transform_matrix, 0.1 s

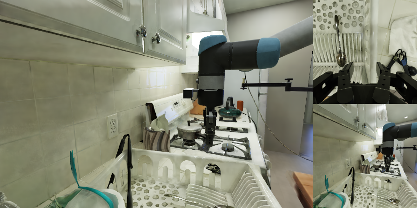R 485 3 196, 0 0 -100, -11 -99 0, 45. Camera 567 486 380, 17 -97 -15, -99 -17 -2
matrix: 0.994 -0.112 0.002 0.485 -0.112 -0.994 0.003 0.003 0.002 -0.003 -1.000 0.196; gripper: 0.045

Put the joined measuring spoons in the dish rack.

matrix: 0.994 -0.113 -0.001 0.481 -0.113 -0.994 0.004 -0.002 -0.002 -0.004 -1.000 0.199
